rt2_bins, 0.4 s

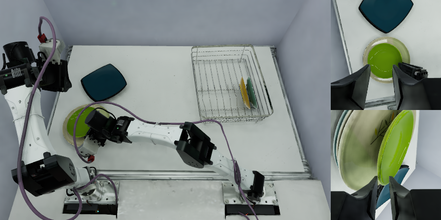R 250 314 89, 26 66 -70, 26 65 71, 18. L 307 378 308, 69 -13 -72, -18 -98 0, 36. Camera -164 16 962, 49 1 -87, 1 -100 0

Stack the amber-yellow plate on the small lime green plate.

0 120 92 148 131 143 105 202 128 128 128 128 128 128 151
